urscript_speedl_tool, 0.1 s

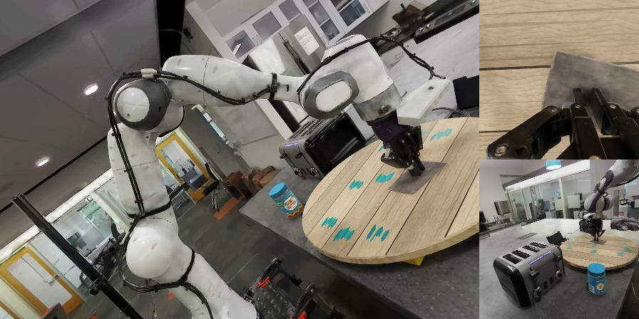R 244 362 572, -2 100 5, -90 0 -43, 15. Camera 432, -12 15 98, 78 62 0

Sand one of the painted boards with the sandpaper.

speedl(in_tool([0.001, -0.013, 0.000, 0.00, 0.00, 0.00]), a=5)
rq_move(213)
